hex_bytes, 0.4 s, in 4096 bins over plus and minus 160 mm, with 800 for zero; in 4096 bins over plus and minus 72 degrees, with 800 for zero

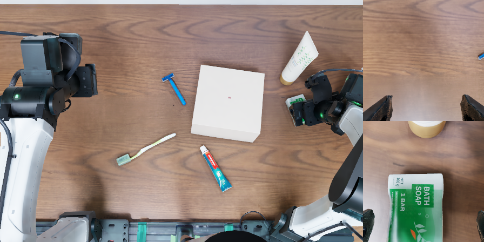R 376 850 342, -13 86 49, 96 -1 28, 91. L -236 642 340, 2 77 64, 100 -1 -1, 61. Camera 895, 0 94 33, 100 0 0

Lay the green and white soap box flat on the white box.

7A78198928017FF80406A8008008008008008005D7
